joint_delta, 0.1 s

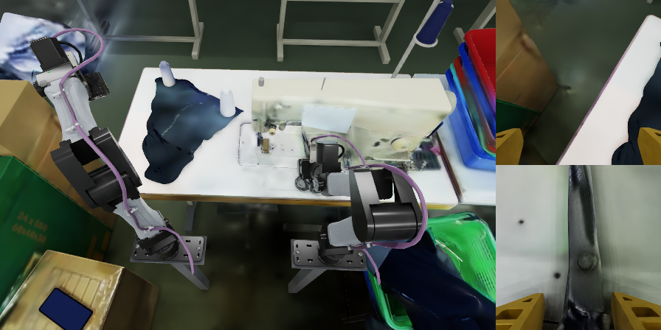R joints 5 79 16 16 -1 -1, 297 -199 14, 68 8 -73, 11 -99 -1, 43. L joints 35 92 88 -42 2 2, 368 479 250, 58 36 -73, 53 -85 0, 75. Camera -195 -9 838, 50 2 -86, 4 -100 0

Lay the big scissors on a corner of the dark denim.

R504512496515509505457 L500500500500500500501
